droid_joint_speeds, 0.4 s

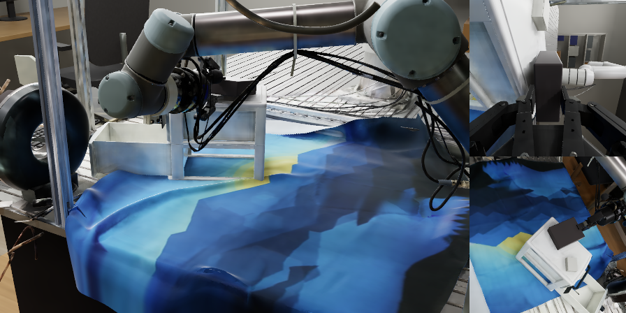R joints 24 -48 54 -38 -158 61, 644 55 243, 7 -98 -19, 2 -19 98, 36. Camera 33 1107 564, 44 -82 -37, -88 -48 1

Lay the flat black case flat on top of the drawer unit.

[0.00, -0.02, 0.02, -0.02, 0.00, -0.01, 0.35]
